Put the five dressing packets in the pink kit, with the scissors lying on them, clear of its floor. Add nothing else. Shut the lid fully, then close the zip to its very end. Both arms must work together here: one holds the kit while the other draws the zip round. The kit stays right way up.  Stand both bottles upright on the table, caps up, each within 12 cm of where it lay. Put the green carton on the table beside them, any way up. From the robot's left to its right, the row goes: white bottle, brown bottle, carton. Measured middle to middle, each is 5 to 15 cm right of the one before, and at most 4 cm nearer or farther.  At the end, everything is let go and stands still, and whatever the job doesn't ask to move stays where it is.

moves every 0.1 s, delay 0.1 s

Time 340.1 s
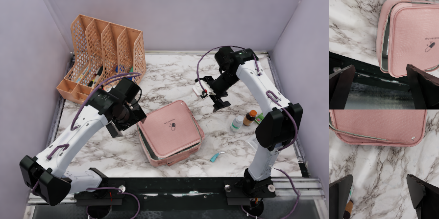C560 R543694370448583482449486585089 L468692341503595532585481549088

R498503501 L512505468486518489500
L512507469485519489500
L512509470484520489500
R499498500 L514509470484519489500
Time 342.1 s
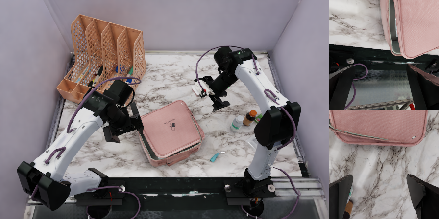C560 R543695370448583482449487585089 L468693333517597518593478531088

hold
hold
hold
hold
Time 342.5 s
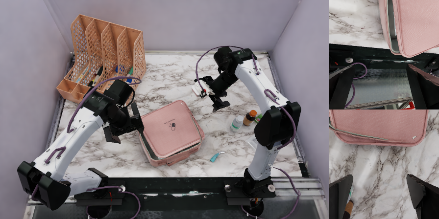C560 R543695370448583481449487585089 L469693333518597517593478530088

hold
hold
hold
hold
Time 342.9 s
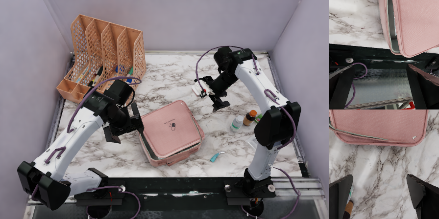C560 R543695370448583481449487585089 L469693333518597517593478530088

hold
hold
hold
hold
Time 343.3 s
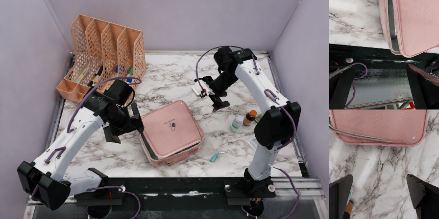C560 R543695370448583481449487585089 L469693333518597517593478530088

hold
hold
hold
hold
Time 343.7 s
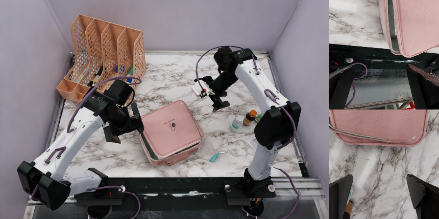C560 R543695370448583481449487585089 L469693333518597517593478530088

done
